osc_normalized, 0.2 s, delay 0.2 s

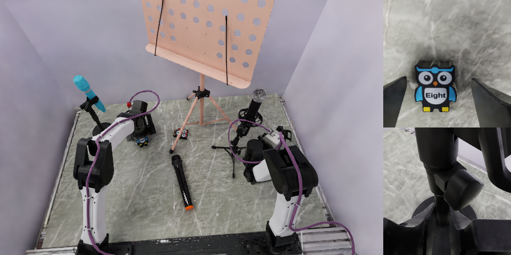R 397 -393 78, 65 -75 -12, -76 -65 -4, 16. L 508 200 27, 47 14 -87, 26 -96 -1, 83. Camera -84 -25 924, 57 -2 -82, -6 -100 -2

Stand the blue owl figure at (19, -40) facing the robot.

[0.000, 0.000, 0.000, 0.000, 0.000, 0.000, 1.00, 0.000, 0.000, 0.000, 0.000, 0.000, 0.000, -0.92]
